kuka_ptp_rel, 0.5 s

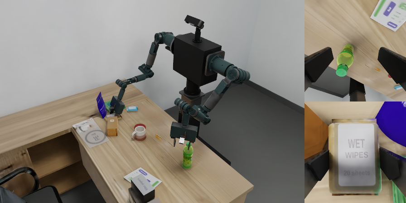R joints -82 74 80 -92 11 73 16, 539 -344 27, 42 -3 -91, -9 -100 -1, 69. L joints -112 -105 92 -112 16 132 -36, 437 407 236, 4 -2 -100, 64 -77 4, 80. Camera 1261 1296 1383, -46 -68 -56, -83 56 0

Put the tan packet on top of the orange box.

R: PTP_REL {A1 0.38, A2 -0.26, A3 0.36, A4 -2.62, A5 0.33, A6 2.86, A7 0.08}
R: GRIP(60.2)
